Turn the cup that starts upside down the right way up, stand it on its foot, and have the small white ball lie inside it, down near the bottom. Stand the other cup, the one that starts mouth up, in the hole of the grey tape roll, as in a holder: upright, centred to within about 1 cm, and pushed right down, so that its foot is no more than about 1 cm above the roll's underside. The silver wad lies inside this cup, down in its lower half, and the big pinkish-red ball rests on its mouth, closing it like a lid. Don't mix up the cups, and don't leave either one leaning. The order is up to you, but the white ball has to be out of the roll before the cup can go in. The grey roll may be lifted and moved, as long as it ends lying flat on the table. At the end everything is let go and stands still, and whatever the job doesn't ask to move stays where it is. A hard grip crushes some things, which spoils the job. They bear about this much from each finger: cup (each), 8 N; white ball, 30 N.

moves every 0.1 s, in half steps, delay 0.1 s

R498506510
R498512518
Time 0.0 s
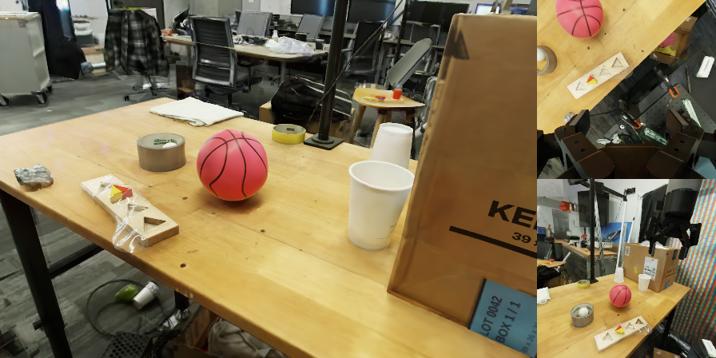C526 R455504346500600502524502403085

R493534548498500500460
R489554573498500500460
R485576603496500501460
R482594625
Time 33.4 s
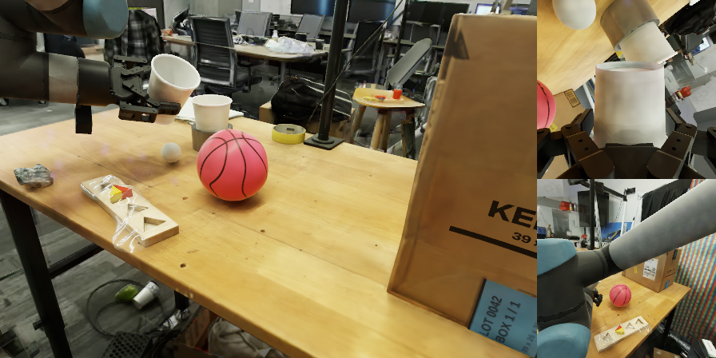C526 R458545420586518547464457583077

R344556555428466457500
R374562541449476470500
R399564530466484478500
R428554520480490487500
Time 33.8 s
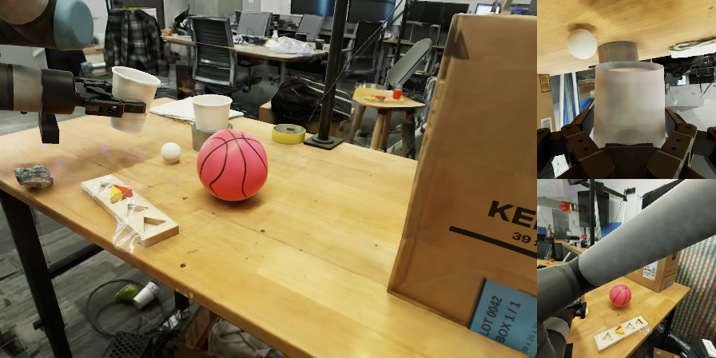C526 R439552427582519554447493584077

R450544513489494493500
R469526509497498497500
R482514506
R490504506
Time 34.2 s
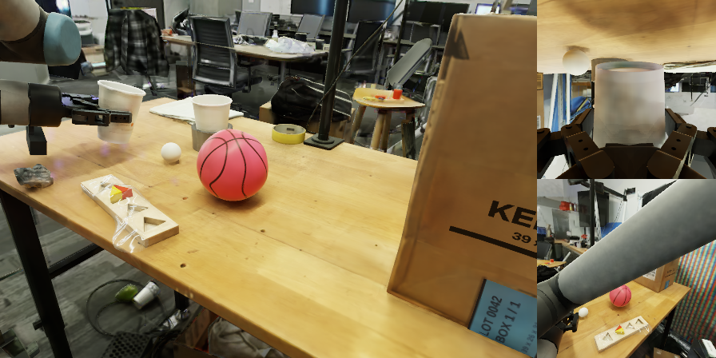C526 R432558428581519555444500583077

R495500505
R497498503
R497496503
R497496503
R498496502
hold
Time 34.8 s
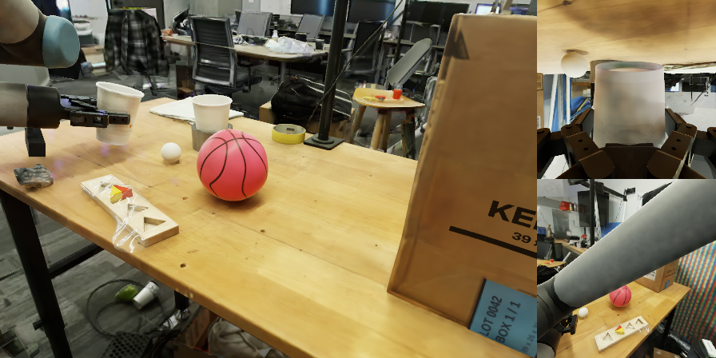C526 R431558429581519555444500583077

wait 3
R500502500
R500506500
R498514498
R498524498
R497532495
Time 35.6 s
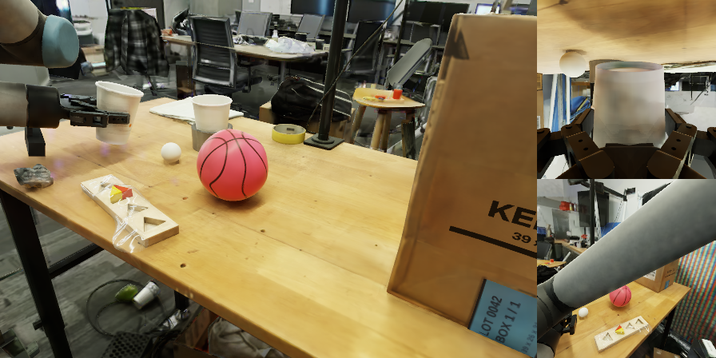C526 R431558429581519555444500583077

R493538494
R490538491
R484536488
R481528483
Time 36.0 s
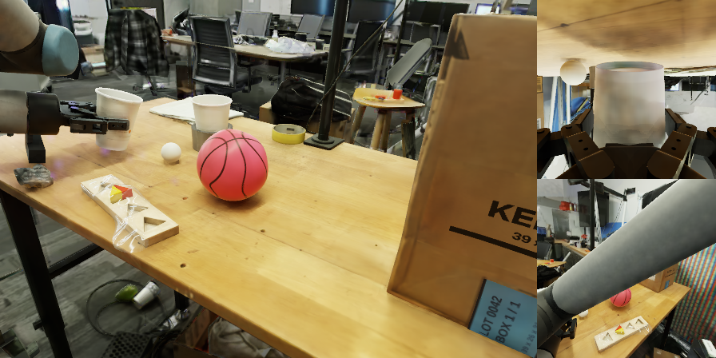C526 R430562429581519555444499583077

R478522481
R478518481
R478514481
R481512483
